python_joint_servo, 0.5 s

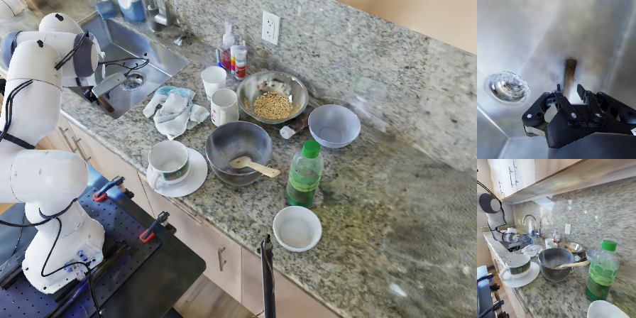R joints 39 66 10 -84 -5 157 -38, 469 536 24, 2 17 -99, -100 9 0, 46. Camera -66 -632 1181, 45 37 -81, 63 -78 -1
arm.servo_j([0.683, 1.150, 0.166, -1.467, -0.094, 2.735, -0.667])
arm.gripper.move(0.046)

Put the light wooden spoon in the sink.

arm.servo_j([0.679, 1.119, 0.168, -1.501, -0.094, 2.738, -0.666])
